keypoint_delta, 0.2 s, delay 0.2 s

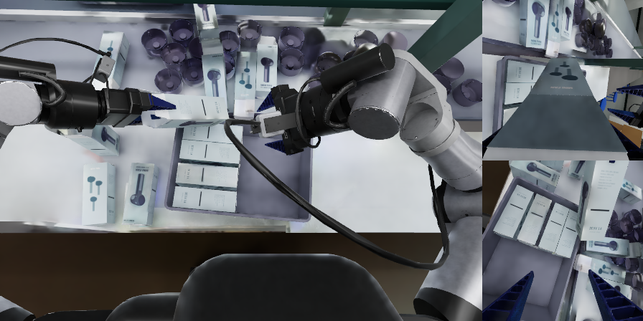R 70 593 232, -56 82 10, -25 -28 93, 77. L -161 604 272, 71 64 29, 66 -75 4, 69. Camera 884, 3 97 25, 100 -3 0

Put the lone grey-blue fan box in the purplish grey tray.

R500500500499498504502500496 L535529486512462493540471507
